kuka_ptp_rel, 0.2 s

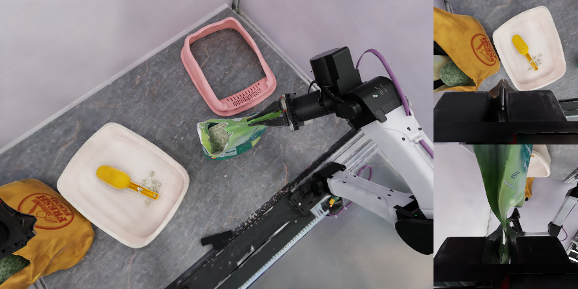R joints -10 60 62 -60 -50 112, 247 -189 299, 45 70 -55, -89 38 -24, 7. L joints -1 96 121 -79 2 7, 362 296 329, 58 -5 -81, -13 -99 -3, 0. Camera 147 -2 801, 21 -16 -96, -62 -78 0

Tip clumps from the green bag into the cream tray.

R: PTP_REL {A1 -0.01, A2 -0.03, A3 0.12, A4 -0.16, A5 0.15, A6 0.03}
R: GRIP(0.0)
